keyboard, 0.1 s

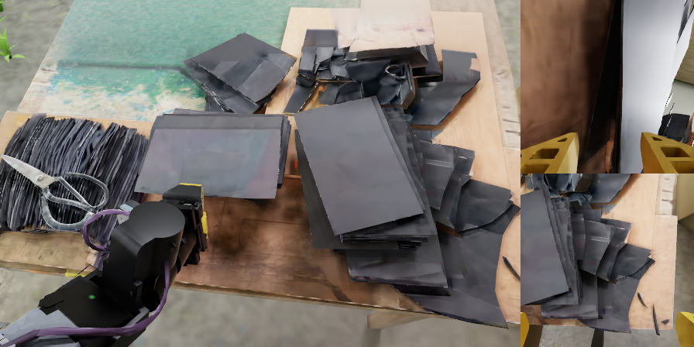R 285 251 181, 3 88 47, 100 2 -9, 93. L -125 499 213, 17 55 82, 0 -83 56, 37. Camera 568, -4 88 47, 100 5 0

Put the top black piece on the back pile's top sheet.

L> w2
